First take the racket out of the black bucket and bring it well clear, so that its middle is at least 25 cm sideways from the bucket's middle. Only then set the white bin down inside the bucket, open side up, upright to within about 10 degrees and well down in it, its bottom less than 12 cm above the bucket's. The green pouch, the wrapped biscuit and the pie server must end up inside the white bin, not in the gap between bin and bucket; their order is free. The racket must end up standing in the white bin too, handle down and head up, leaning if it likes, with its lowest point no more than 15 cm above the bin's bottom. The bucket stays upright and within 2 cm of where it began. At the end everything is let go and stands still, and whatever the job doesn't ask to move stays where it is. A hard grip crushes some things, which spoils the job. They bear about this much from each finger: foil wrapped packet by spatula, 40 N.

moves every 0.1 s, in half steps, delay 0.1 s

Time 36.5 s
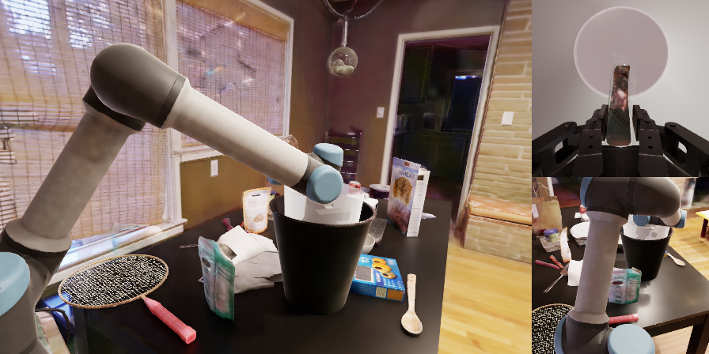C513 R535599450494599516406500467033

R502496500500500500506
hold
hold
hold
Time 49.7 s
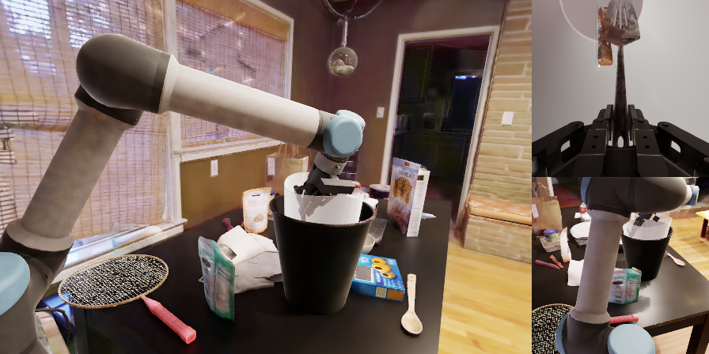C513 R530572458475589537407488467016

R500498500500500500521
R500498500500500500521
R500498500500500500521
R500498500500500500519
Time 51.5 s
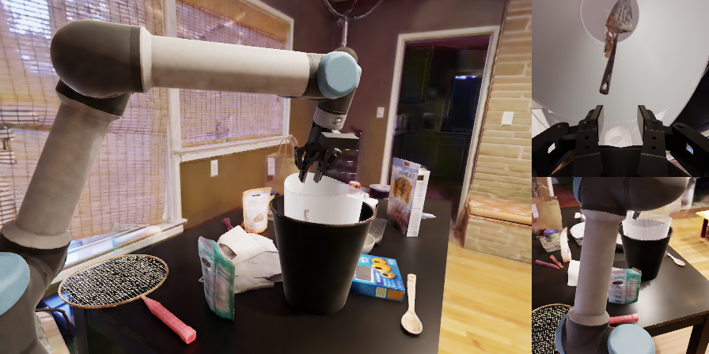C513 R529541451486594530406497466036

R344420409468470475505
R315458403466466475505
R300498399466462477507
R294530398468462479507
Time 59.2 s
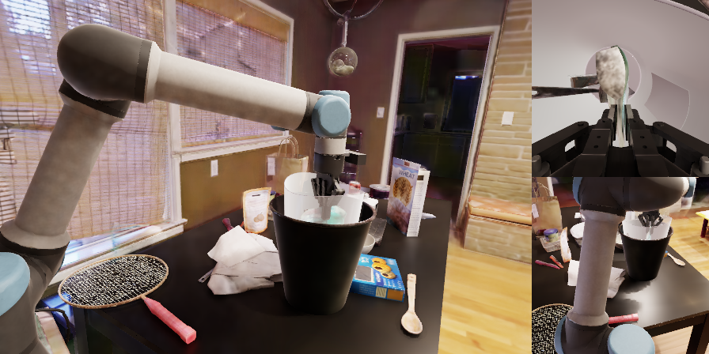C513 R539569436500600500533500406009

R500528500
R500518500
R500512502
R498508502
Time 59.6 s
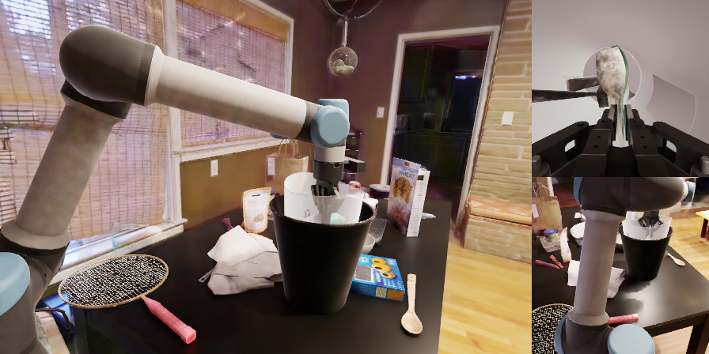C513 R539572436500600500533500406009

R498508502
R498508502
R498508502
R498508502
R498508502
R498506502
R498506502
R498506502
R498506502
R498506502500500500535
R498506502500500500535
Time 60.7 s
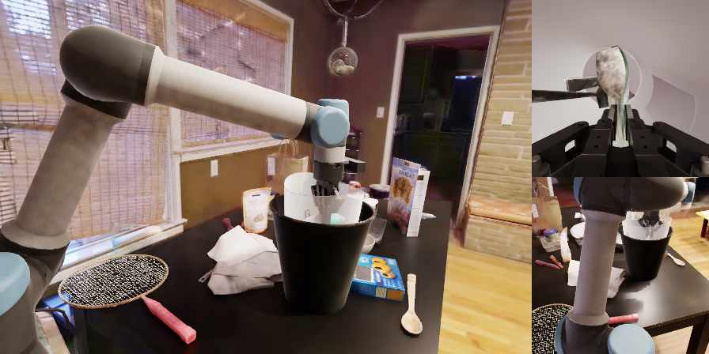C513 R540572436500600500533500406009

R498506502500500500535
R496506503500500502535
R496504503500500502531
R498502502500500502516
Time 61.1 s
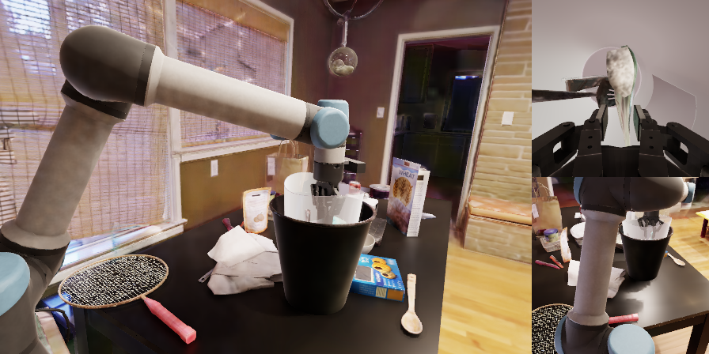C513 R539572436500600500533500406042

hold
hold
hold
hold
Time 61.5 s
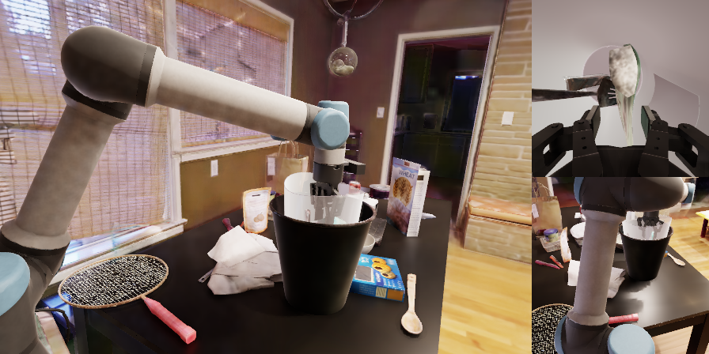C513 R539573436499600501533501406044

hold
R500484500
R500470502
R500426502
R499386504
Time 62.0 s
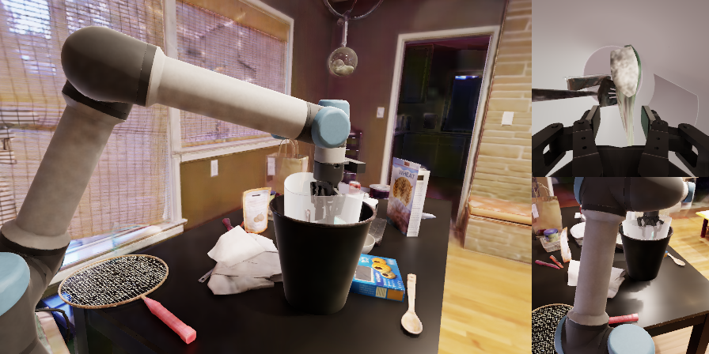C513 R539571437499600500533501406044

R499338506
R497302507
R476296512494500501500
R456300517490500502500
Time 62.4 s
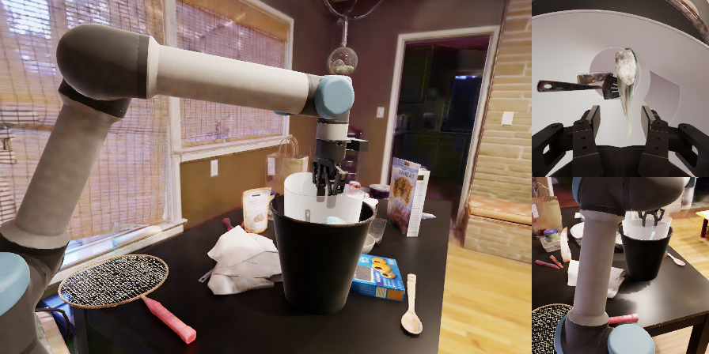C513 R539552438499600500533501406044

R407350529479502507500
R364398539470502513500
R324448550458504519500
R296484556453504521500
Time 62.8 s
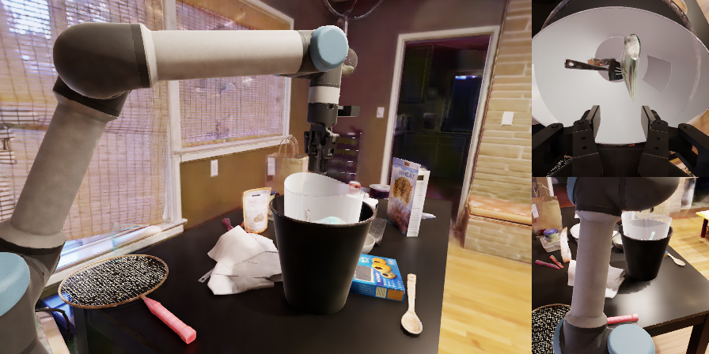C513 R528536442495599491533493406044

R281506560447504522500
R273518561445504523500
R268528560445504523500
R266534560445504521500
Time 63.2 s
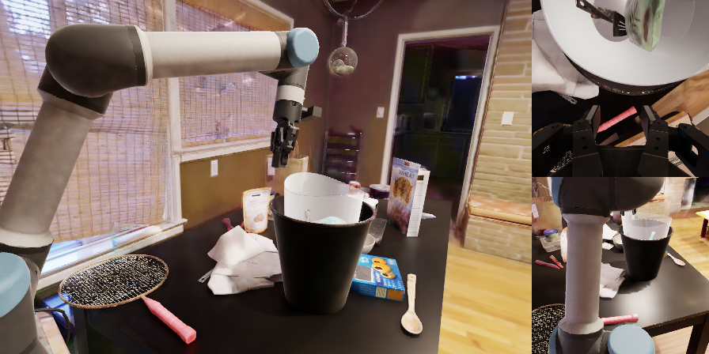C513 R505537448486595473532479408044

R268544560444502517500
R270554560443502513500
R272564558443500509500
R276574557444498505500
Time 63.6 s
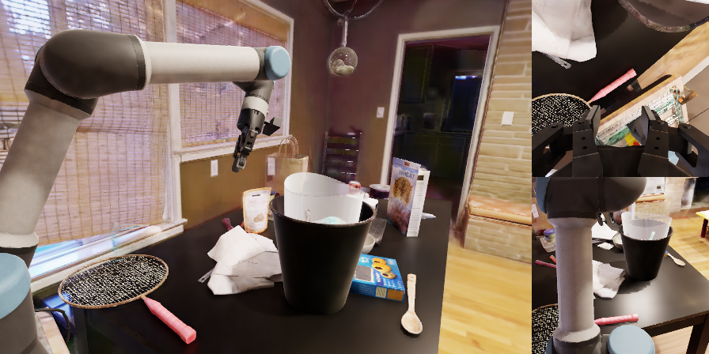C513 R474542457477583450534458416044

R280584554443496499500
R284594554444496492500
R287604551445494486500
R291612551447492482500
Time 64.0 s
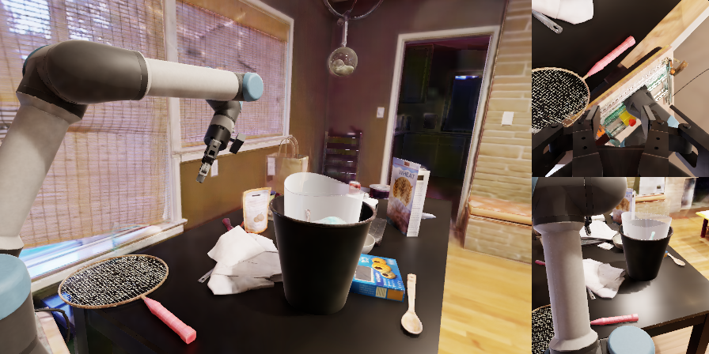C513 R451551464478572434534442426044

R297622548448490476500
R303628547447486472500
R306634544449484469500
R308638544448482468500
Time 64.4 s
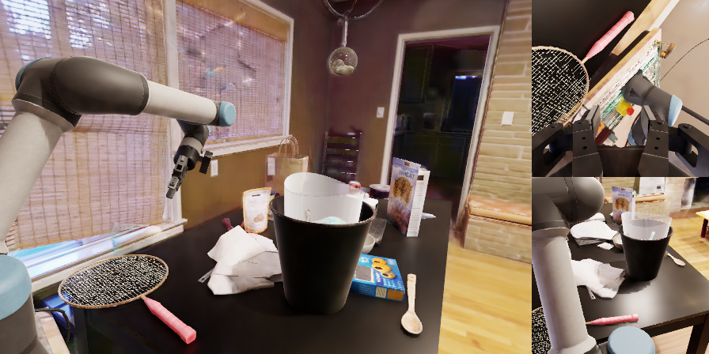C513 R423567471488555417530423444044

R308640544450482465500
R308642544450482465500
R311642545450482463500
R311642545450482463500
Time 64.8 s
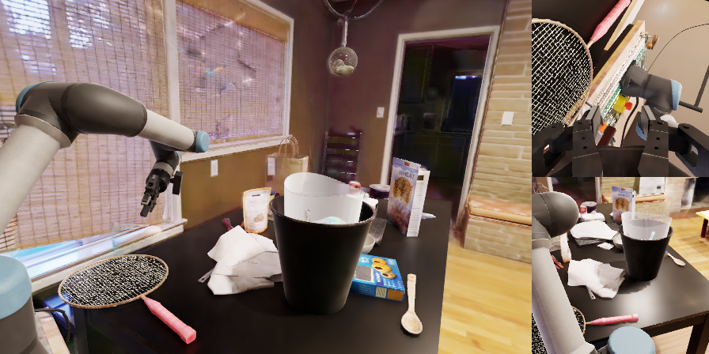C513 R400584477501537407522409464044

R311642545450482465500
R311642545450482465500
R324632541455482469500
R338622537459484470500
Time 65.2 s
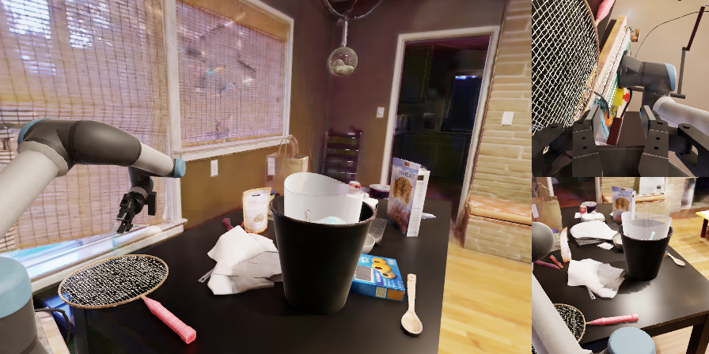C513 R378600483512516402510402485044

R373596528468488477500
R402574521475490482500
R437548512484494488500
R462528506491496493500
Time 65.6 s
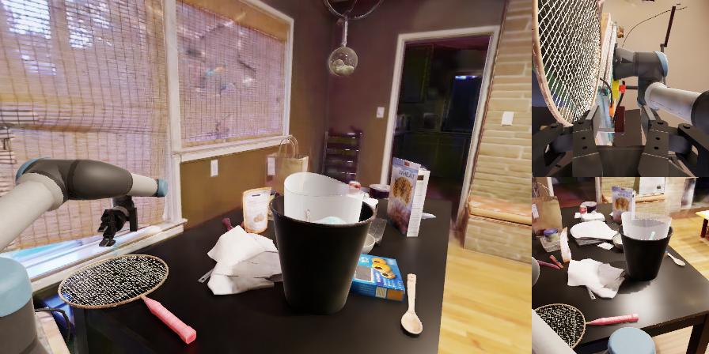C513 R363611486518502402501400499044

R480516503495498497500
R492508501
R496504501
hold
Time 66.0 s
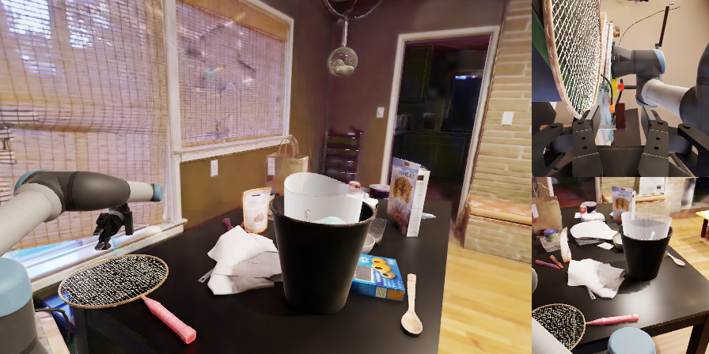C513 R361613487518500402499400500044

hold
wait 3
R495512497
R491526495
R480556489
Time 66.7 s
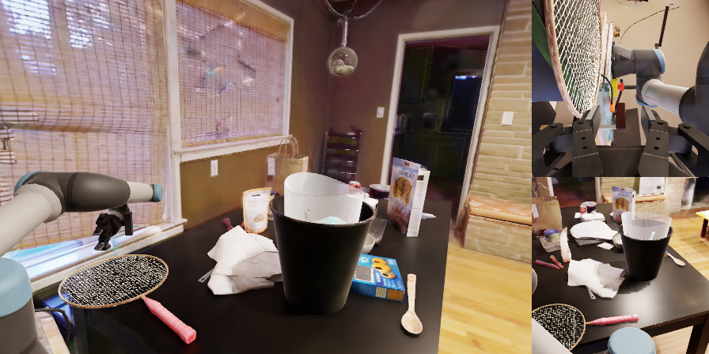C513 R360614487518499402499400501044

R469582485
R472592478
R478594473
R509570464
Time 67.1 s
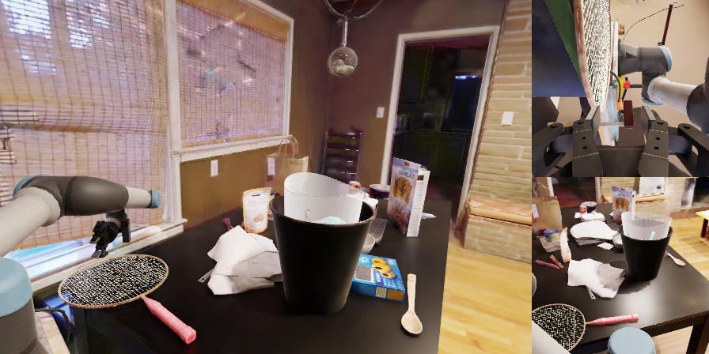C513 R357623485518499402499400500044

R536546456
R550524458
R555506461
R542498473500498500460
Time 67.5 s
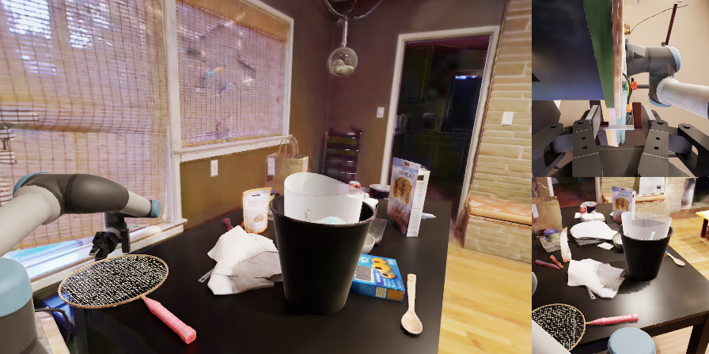C513 R361629480518499402499400501044

R528496486500498500460
R517494493500500500460
R510494498
R506494501502500500465
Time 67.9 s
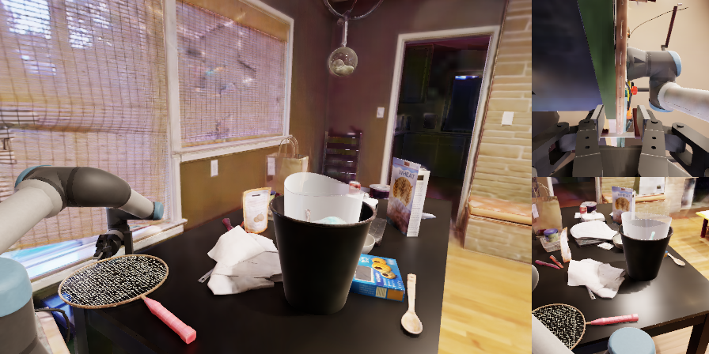C513 R364629478519498402499400502021

R504494501502500500479
R502496502502500500493
R502496502502500500492
R502498502502500500492
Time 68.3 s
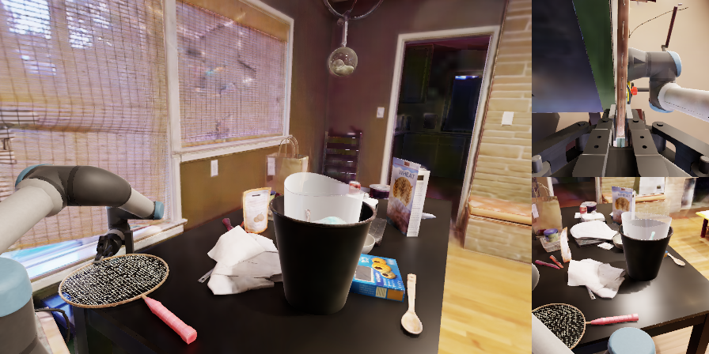C513 R364628478519499402499400501008

hold
hold
hold
R498486500
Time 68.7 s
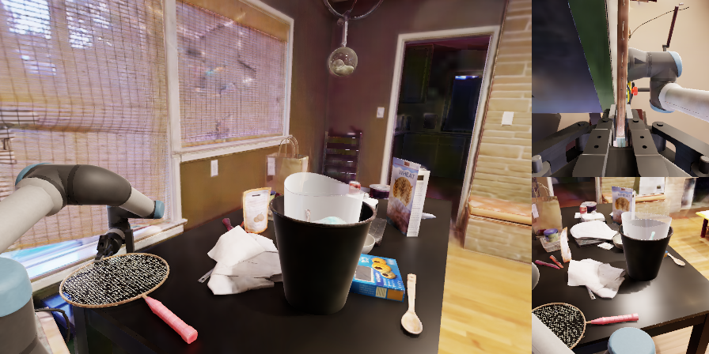C513 R364628478519500402499400500008

R500472500
R513432508506502499492
R529398516514504498492
R555358526528508496492
R577328537540512496492
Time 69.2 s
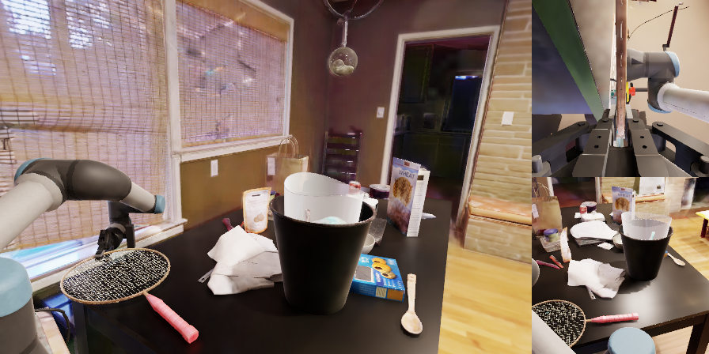C513 R366622479518502402499400498008

R593308538550514494492
R605296536556516493492
R608288528558516493492
R608282520560516493492
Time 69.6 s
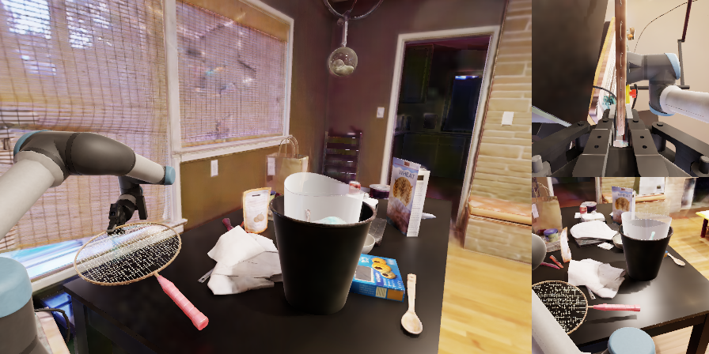C513 R378597484512523404495403476008

R602278508559514491492
R595274499559514491492
R585270489559510491492
R578266482559510489492
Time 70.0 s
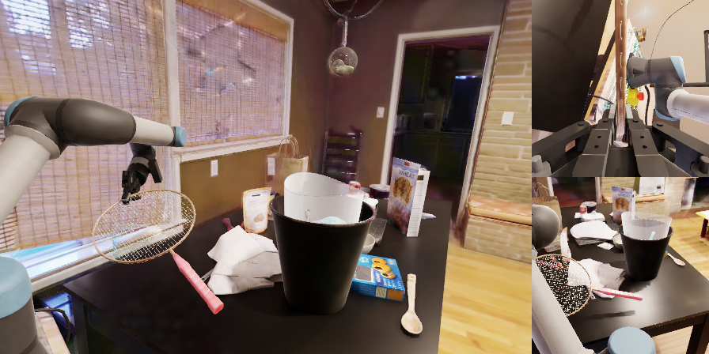C513 R390570486508546412490412453008

R569264473557506489492
R560264466557504487492
R550262460559502487492
R544260455558500485492
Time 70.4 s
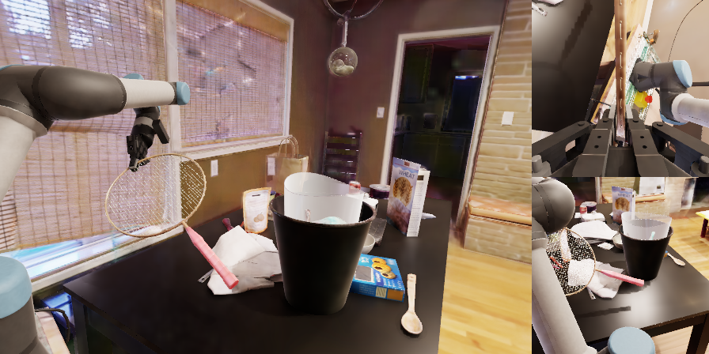C513 R397545483508564423485425436008

R537260450560498485492
R532260444560498483492
R527260439562496482492
R524262434564496480492
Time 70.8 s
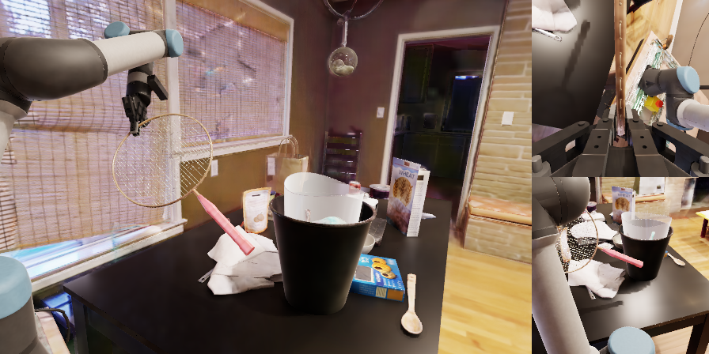C513 R402516478513580441480444420008

R531264428568496479492
R537266425572498481492
R562272432578506484492
R586278440583512487492
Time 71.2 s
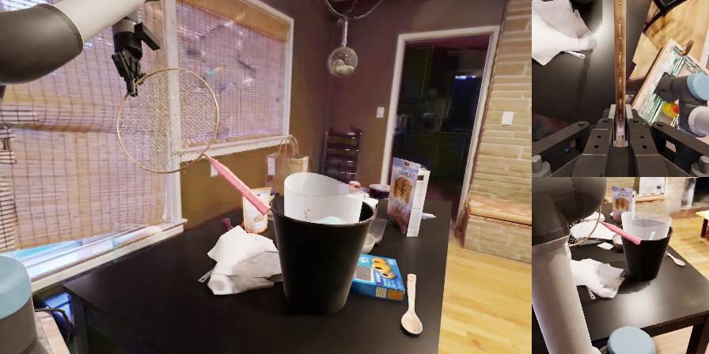C513 R407485469521593469477474406008

R618294451588524494492
R644308462591532500492
R668328464592538508492
R687344463593544512492
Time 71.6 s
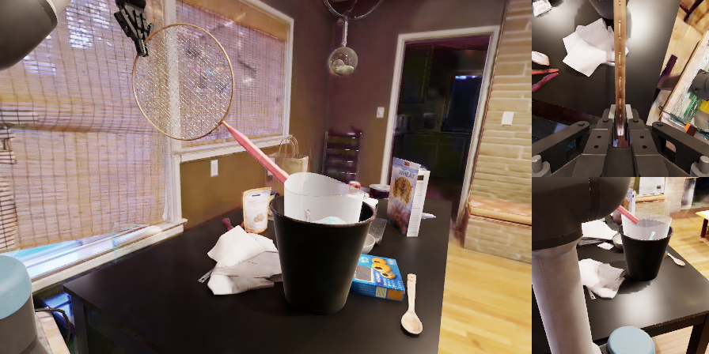C513 R421461463521598502466509406008

R703376454590546518492
R716402444587548525492
R722446433578546530492
R727480424570542536492
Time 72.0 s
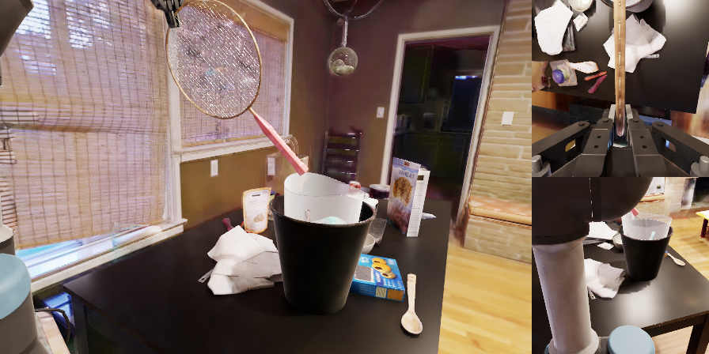C513 R443448458517594530449535421008

R726516415563540539492
R722540407557536542492
R717562400551534543492
R711576397549532543492
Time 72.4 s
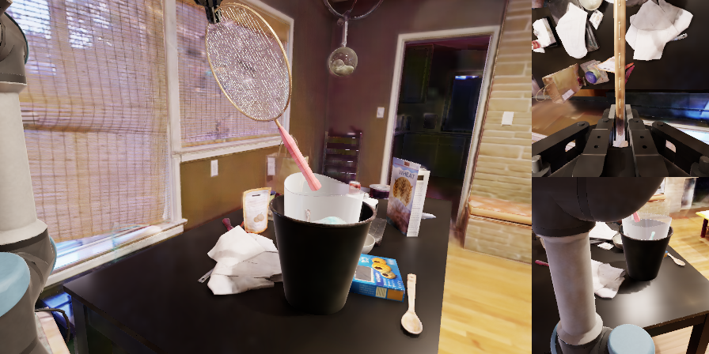C513 R469448449509585552430543442008

R708594403541530542492
R705610414535526543492
R703628440523522543492
R701642463515516542492
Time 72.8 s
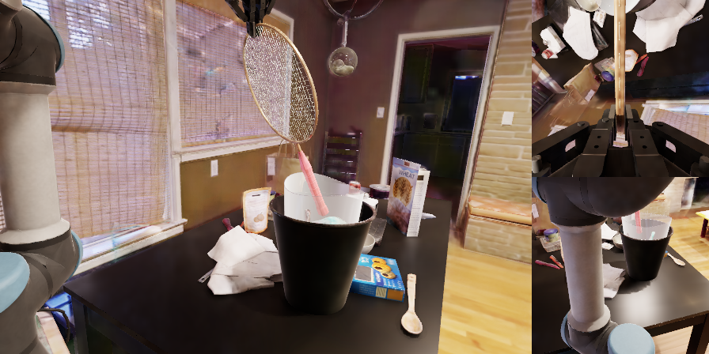C513 R494458438503575566417538460008

R687644481506512540492
R673642495502508536492
R635626499498506529492
R602610502499504522492
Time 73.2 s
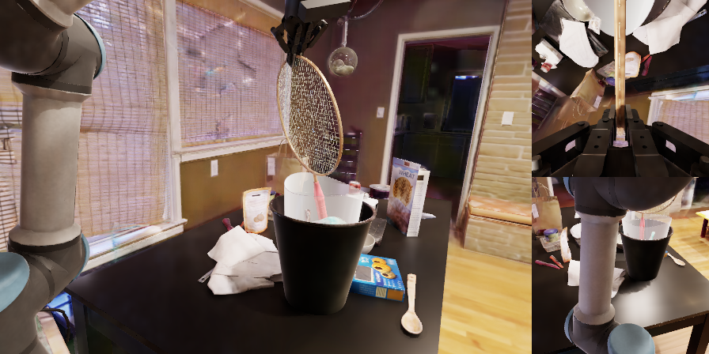C513 R516474434495572569409525466008

R565588502498502514492
R541568502499500508492
R522548501
R512532502
